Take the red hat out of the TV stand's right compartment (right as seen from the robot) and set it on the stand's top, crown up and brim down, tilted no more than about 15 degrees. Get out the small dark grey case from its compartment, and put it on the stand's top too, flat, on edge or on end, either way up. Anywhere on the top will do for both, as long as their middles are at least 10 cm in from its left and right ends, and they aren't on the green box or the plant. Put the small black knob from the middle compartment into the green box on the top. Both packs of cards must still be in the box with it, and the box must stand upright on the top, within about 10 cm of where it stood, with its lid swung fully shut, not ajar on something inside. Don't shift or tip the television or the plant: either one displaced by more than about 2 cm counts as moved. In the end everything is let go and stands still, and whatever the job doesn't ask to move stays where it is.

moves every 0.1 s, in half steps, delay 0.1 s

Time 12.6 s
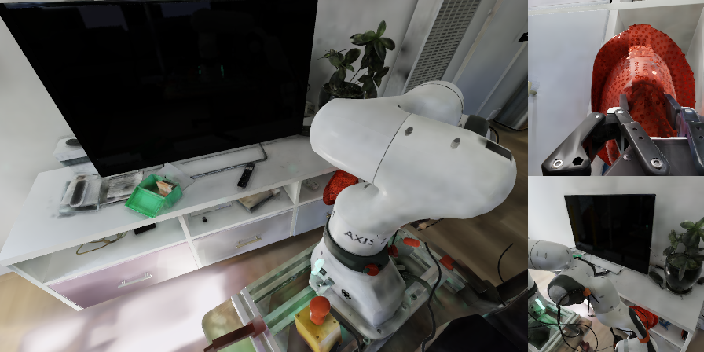C542 R599701436423531555477405521043e598575371

R554484444502510495490
R557482437499510494490
R544484447499506494490
R544464447497506490490
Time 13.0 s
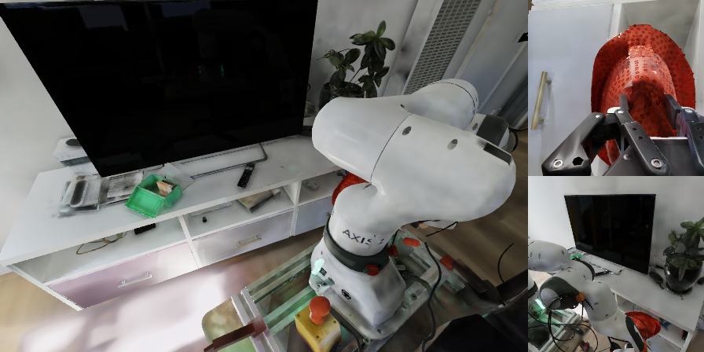C542 R608700429427532561477405523043e602572368

R544446447495506487490
R528408460487502480490
R514376472481500474490
R491346487477496469490e467260548
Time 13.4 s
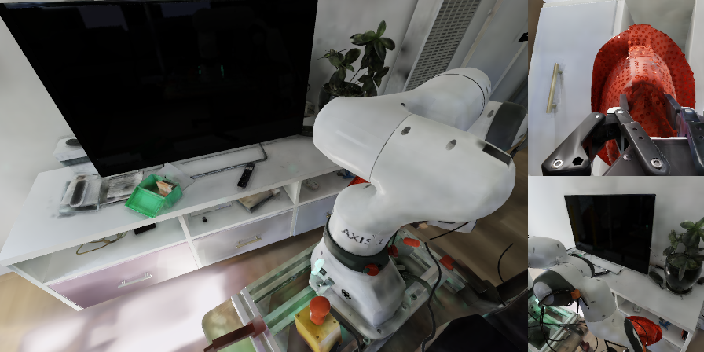C542 R617694423432538563474407527043e605562368

R469328496473492467490e437242548
R457366491479492473490
R449364486477492474490
R452364478472492474490
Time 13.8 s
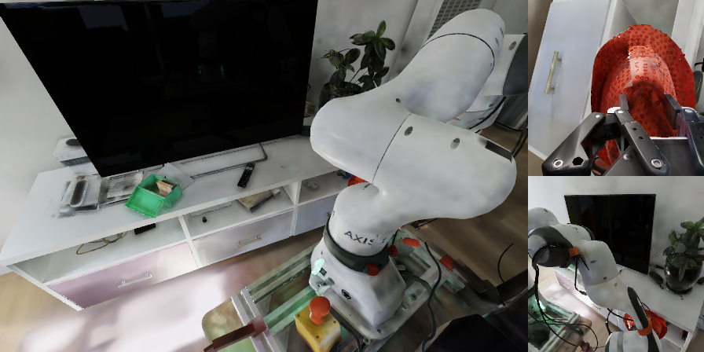C542 R618673426437552558462415535043e599535374

R452358483470492473490
R452348492468492470490
R435360515470494469490
R419380530472494470490
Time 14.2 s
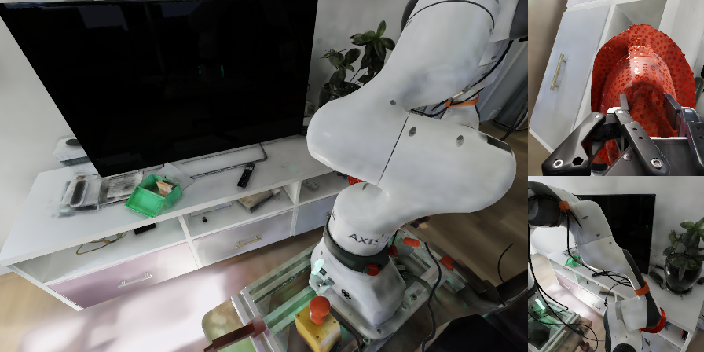C542 R614655427443566549451425545043e586512376

R409418538476494472490
R409450538478494476490
R418470537480496479490
R444484523484496483490
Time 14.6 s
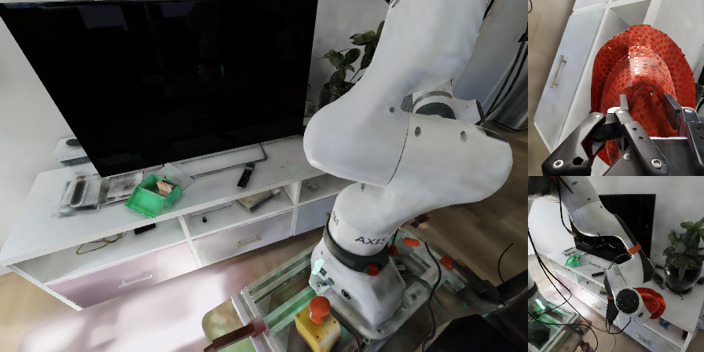C542 R601642436451577541443436552043e570497374

R451486527486496483490
R453484535488496482490
R445482546487496480490
R451480540489494483490
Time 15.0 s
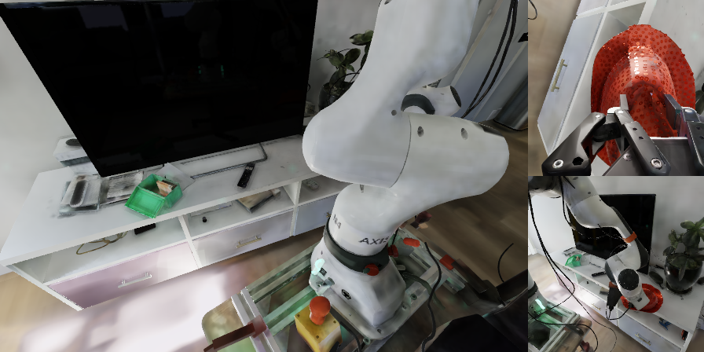C542 R593641441456582536440443556043e562494375

R445480546488494482490
R444478548488496482490
R444478555487496480490
R454480550491496482490
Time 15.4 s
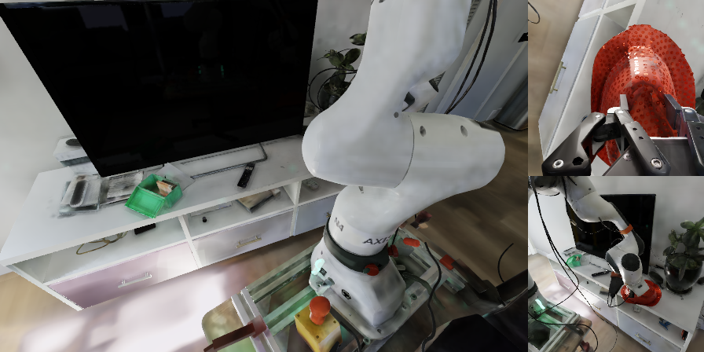C542 R583640448460587530437450560043e555492376

R452482555490496481490
R453484560489498479490
R451484565488498477490
R446492572483504473490
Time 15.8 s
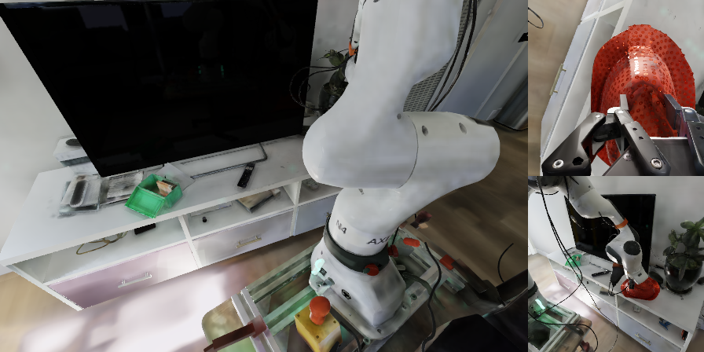C542 R574638455466591524434459563043e548492376

R448502576479510470490
R458520570475518466490
R470536566471522463490
R482552560471524463490
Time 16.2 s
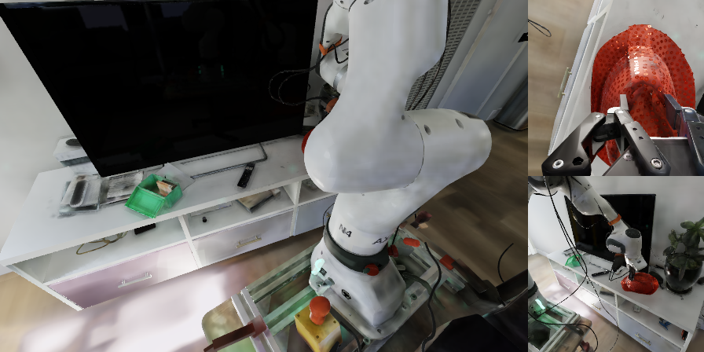C542 R563637462477596515436473572043e538494378

R491556555472522465490
R500548546479516473490
R507544539484510479490
R511538533489506483490
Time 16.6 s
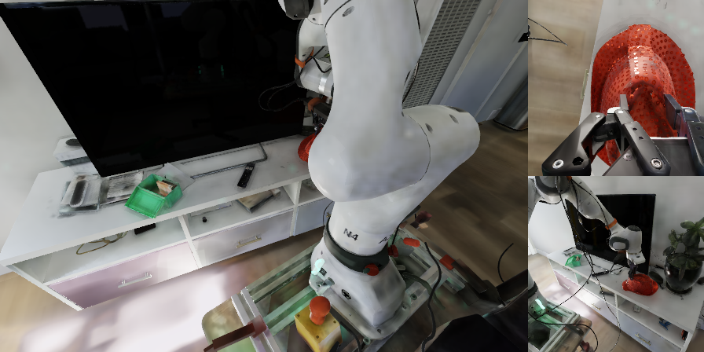C542 R559643467491600504444492582043e527501383

R511534528491502487490
R507528526493500488490
R503522523495498491490
R501522520496496493490
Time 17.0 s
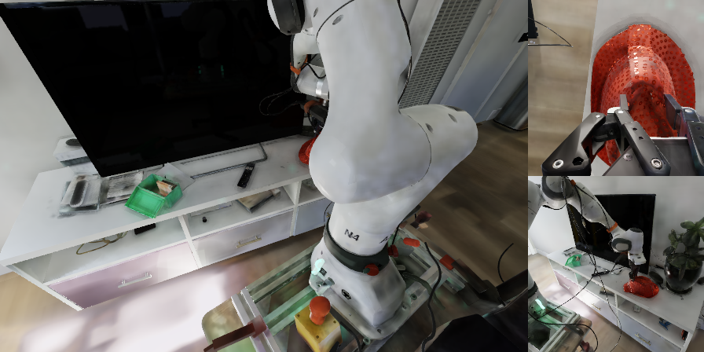C542 R560647469495600500448497585043e524507386

R502522517496494493490
R504524516497494495490
R504520516499494494490
R502516517499494494490
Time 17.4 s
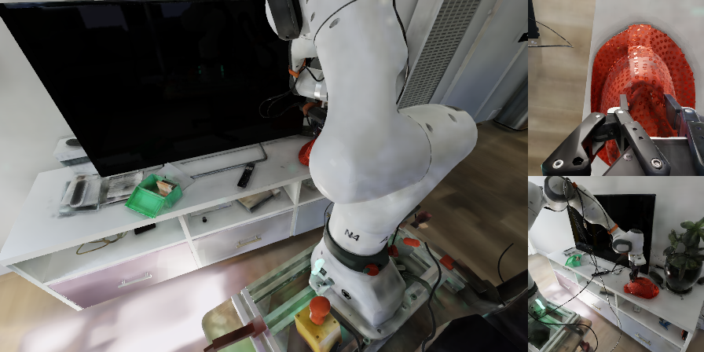C542 R560650469496600499448499586043e524509387

R502510517500494496490
R501508518500494496490
R500506516500492496490
R500506516500492496490
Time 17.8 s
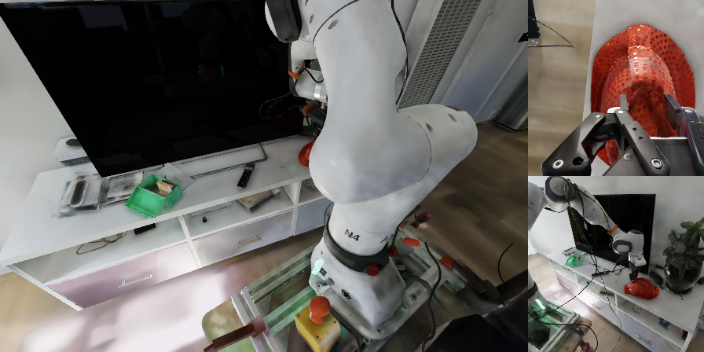C542 R560650469497600499448499586043e523510388

R500506513500494496490
R500506509
R500506504
R498506501
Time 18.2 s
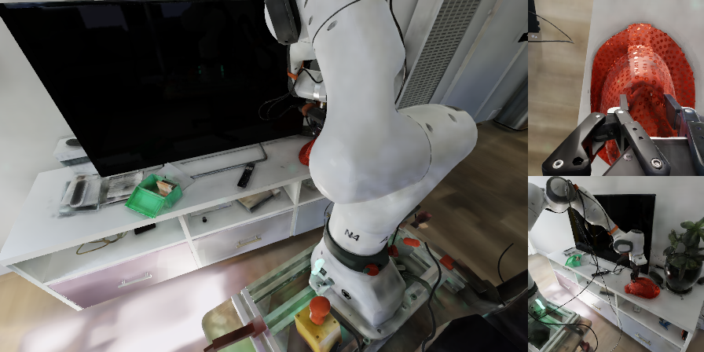C542 R560651471499600499446500584043e523511388

R500506500
R499504498
R499504498
hold
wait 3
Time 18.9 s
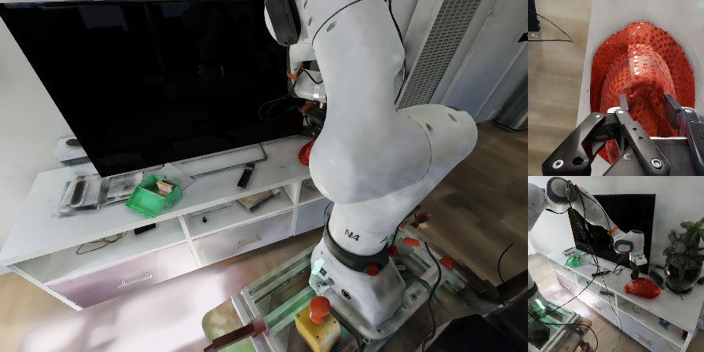C542 R560651471499600498446501584043e523512388

hold
hold
hold
hold
R500500500500500500537
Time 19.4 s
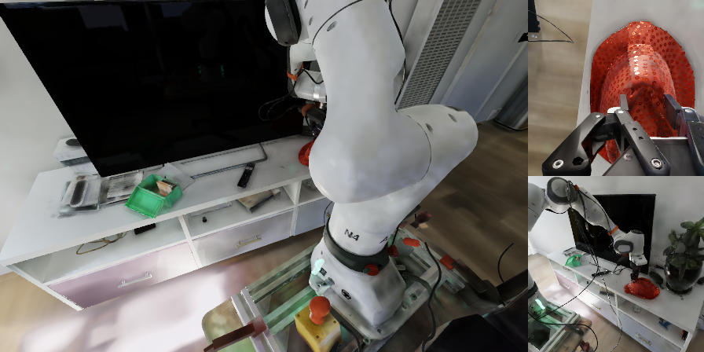C542 R560651471499600498446501584043e523512388

R500498500500500500537
R500498500500500500537
R503498501500500500530
R504494503501500502521
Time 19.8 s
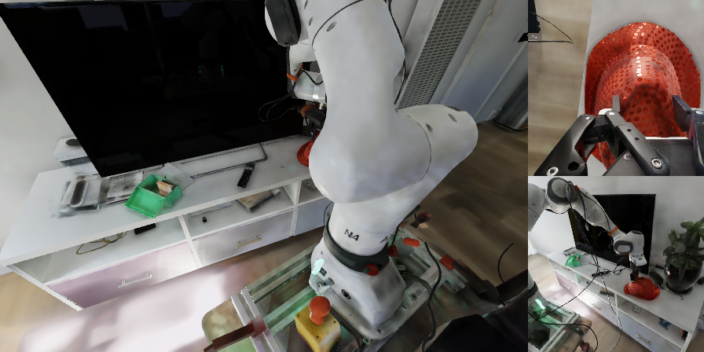C542 R559652471499600498446501584063e523512388

R504492503501500502513
R502492504
R499492503
R498492501
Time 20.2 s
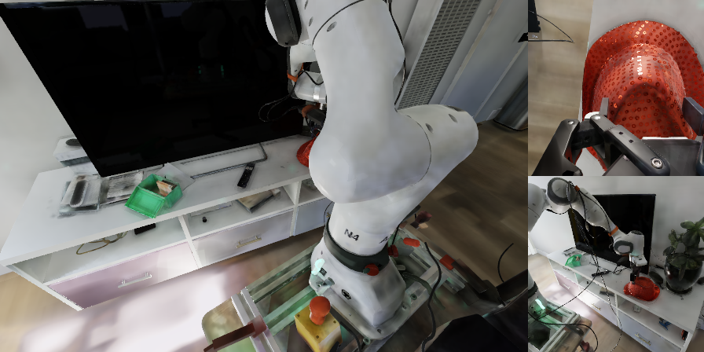C542 R560652471499600498446501584080e523512389

R497494499
R497494499
R496494497
R496494497
R498496496
R493484488
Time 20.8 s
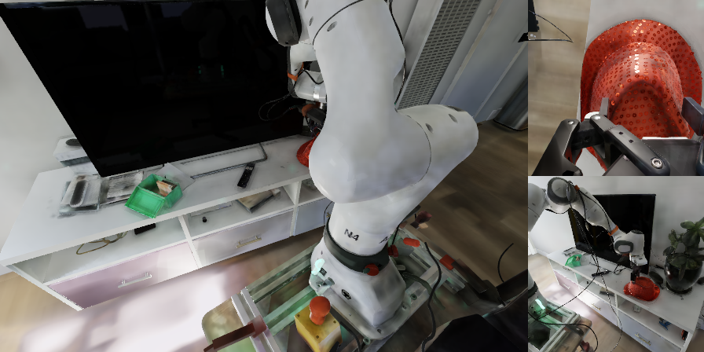C542 R560651472499600499446500584080e524512388

R491470480499500503500
R483458457502506508500
R475450436505512513500
R469456412511522521500
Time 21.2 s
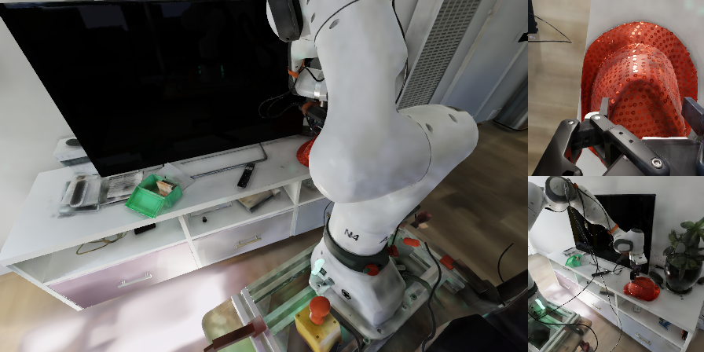C542 R559648471497600500447499585080e524508387

R463466397516528525500
R469480412513522520500
R469488408514524522500
R471492409518528525500
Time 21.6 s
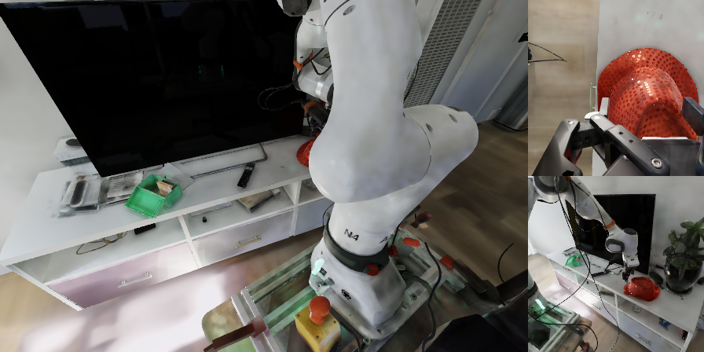C542 R555644460486599506458488590080e527499381

R478494426516524521500
R482492416515526524500
R480490413516530525500
R484490429515526519500
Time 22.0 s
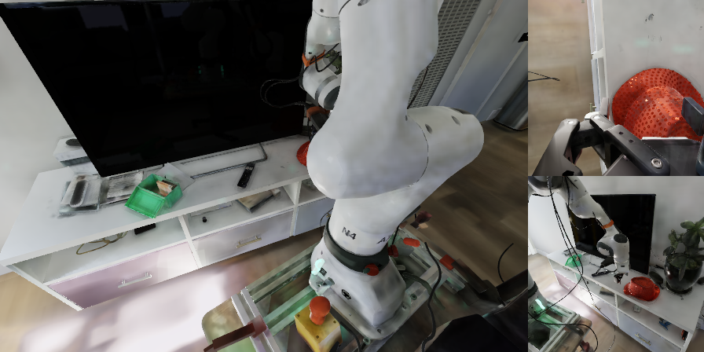C542 R550645449474595516472477593080e532492376

R484496420513528520500
R480500417514532522500
R471522420512538526495
R465540423506542528495
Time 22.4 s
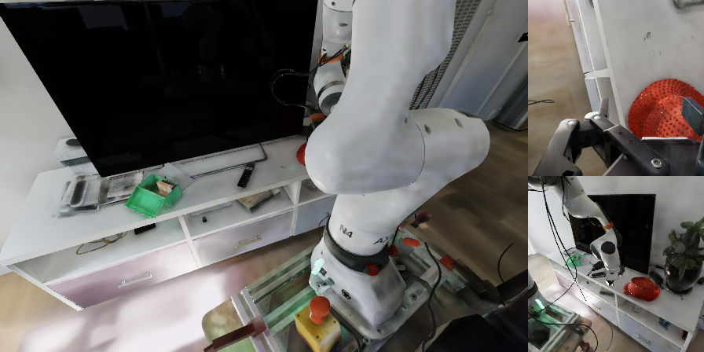C542 R547645439466590527489467594080e537489373

R464562442501542527490
R465578460495542525494
R475578475493534520495
R475590479490534519495
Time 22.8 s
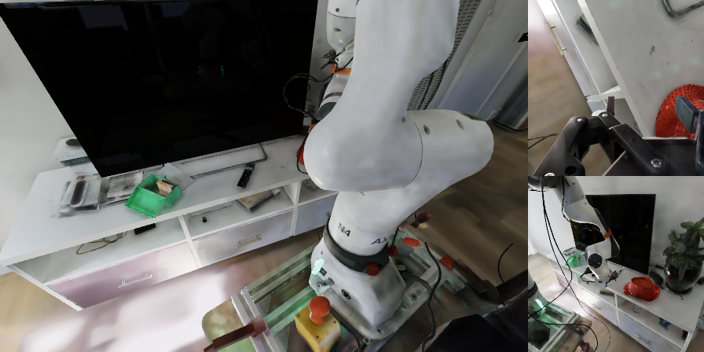C542 R540651431459583537513466593069e539490375

R475598484490536519495
R481592490491534516500
R480600488491534516494
R480606488489536517494
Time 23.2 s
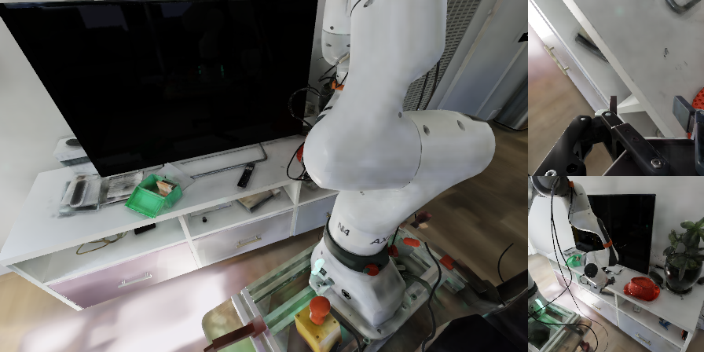C542 R534661429456580540531471591063e540497381

R485596490491534516495
R483602486489536517489
R481606485488538520489
R483596486489536517489
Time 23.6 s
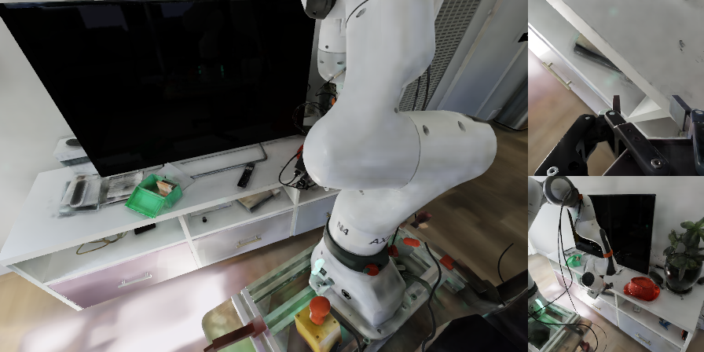C542 R530671427455577545546477586054e540506388

R481604485488538520500
R480610488490542524500
R485592490492536518500
R490594494497538520500e513602536
